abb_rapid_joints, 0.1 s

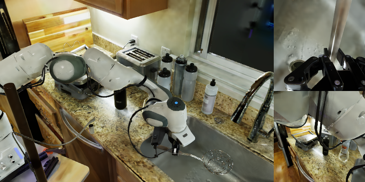R joints -43 64 -23 -74 44 136 -7, 392 -649 -46, 18 -4 -98, 96 22 17, 20. Camera -360 -796 830, 74 35 -57, 43 -90 0
MoveAbsJ [-43.2,64.1,-23.5,-74.0,44.2,136.5,-7.3], vmax, fine, tool0;
g_MoveTo 20.4;

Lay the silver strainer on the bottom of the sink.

MoveAbsJ [-45.8,72.1,-20.8,-66.5,46.5,140.1,-6.6], vmax, fine, tool0;
g_MoveTo 0.0;
